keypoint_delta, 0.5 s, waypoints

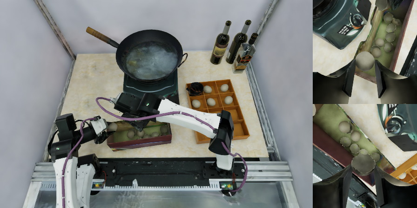R -93 761 334, -28 89 37, 57 -15 81, 41. L -232 782 312, 76 38 52, 47 22 -85, 40. Camera 959, -3 88 48, 100 4 0

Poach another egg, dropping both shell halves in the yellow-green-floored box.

R499523497531508506517507488 L502506499501489503513497486
